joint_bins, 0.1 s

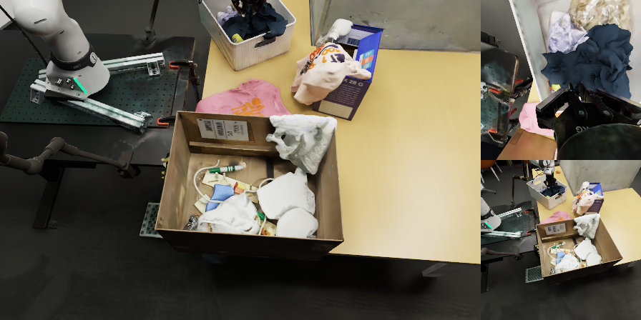R joints 20 35 12 -105 -9 136 103, 541 334 187, -6 0 -100, 91 41 -5, 21. Camera 621 -731 1046, -5 46 -89, 99 10 0

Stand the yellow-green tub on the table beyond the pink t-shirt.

129 129 127 131 127 122 128 155
